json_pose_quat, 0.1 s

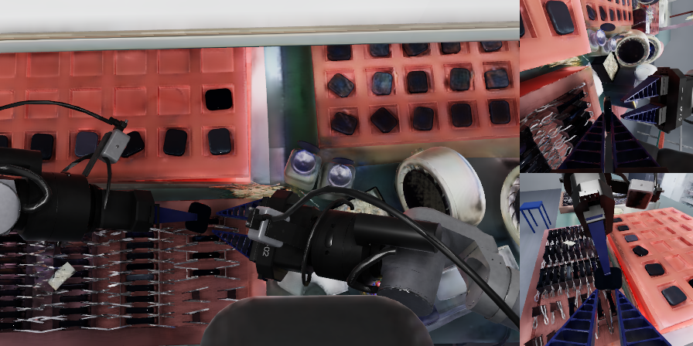R 262 62 123, 22 89 -39, 97 -24 0, 24. L 275 106 116, 5 -85 -53, -14 -53 84, 9. Camera 142 9 1062, 20 0 -98, -2 -100 0
{"right": {"position": [0.262, 0.062, 0.123], "rotation": [0.340, -0.656, -0.515, -0.435], "gripper": 0.024}, "left": {"position": [0.275, 0.106, 0.116], "rotation": [0.482, 0.873, -0.051, 0.054], "gripper": 0.009}}

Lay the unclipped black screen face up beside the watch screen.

{"right": {"position": [0.264, 0.066, 0.120], "rotation": [0.340, -0.659, -0.507, -0.438]}, "left": {"gripper": 0.000}}
